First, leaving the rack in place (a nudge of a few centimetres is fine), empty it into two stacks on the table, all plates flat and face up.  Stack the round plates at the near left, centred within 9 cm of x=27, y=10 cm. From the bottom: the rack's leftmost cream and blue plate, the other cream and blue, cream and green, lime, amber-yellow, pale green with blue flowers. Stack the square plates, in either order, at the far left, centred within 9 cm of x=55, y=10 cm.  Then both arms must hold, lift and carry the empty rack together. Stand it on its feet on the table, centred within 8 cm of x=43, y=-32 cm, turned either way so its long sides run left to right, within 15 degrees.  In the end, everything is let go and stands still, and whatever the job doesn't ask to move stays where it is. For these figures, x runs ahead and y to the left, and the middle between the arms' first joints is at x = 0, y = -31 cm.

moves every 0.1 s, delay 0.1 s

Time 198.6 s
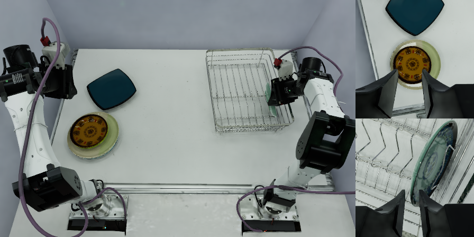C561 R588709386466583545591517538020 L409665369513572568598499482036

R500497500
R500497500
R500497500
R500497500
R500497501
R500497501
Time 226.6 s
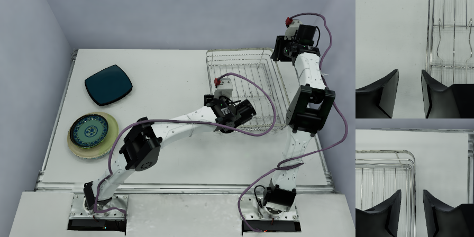C561 R604706445491562578600506506032 L529704374484554582599510512034

L507495492499504504500
L508494493500504504500
L507496492499504504500
L508496492500504504500
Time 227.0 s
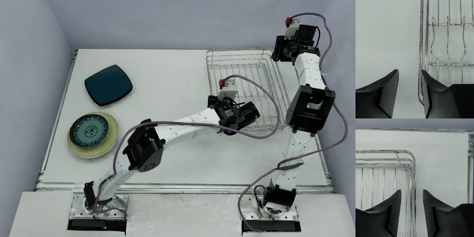C561 R604706445491562578600506506032 L532704373486553583599511510034

L506496493499503503500
L502496494499503503500
L501494495499502503500
L500494495499502503500
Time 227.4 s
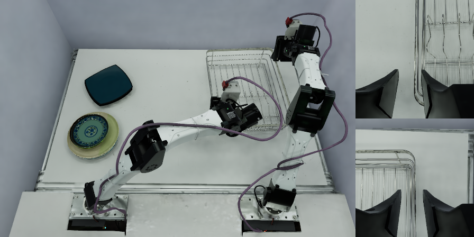C561 R604706445491562578600506506032 L533705373486553584599512508034

L501494495499502502500
L500495494498502502500
L500496495498502502500
L500498495
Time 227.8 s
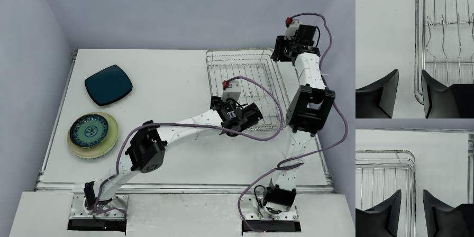C561 R604706445491562578600506506032 L533703373487553584599513507034

L500500497
L500502498
L501502499
L501502499
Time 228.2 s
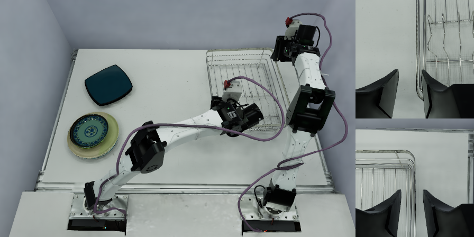C561 R604706445491562578600506506032 L533702372486553584599515507034

L502503499
L502502499
L501502500
L501502500
hold
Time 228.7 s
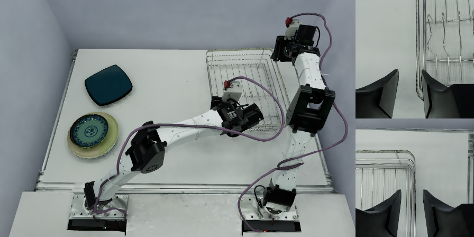C561 R604706445491562578600506506032 L533703372486553584599515506034

hold
hold
R502506504 L502506506501500499500
R504511508 L503513512502500498500
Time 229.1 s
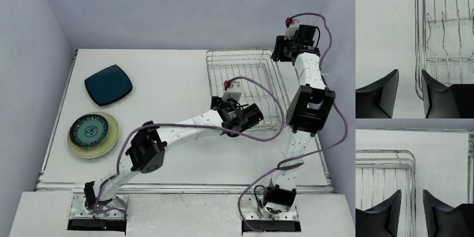C561 R604706445491562578600506506032 L534703372487554583599515506034

R504511508 L503513511
R502516509 L502517511
R502521511 L501515512
R501524511 L499517513
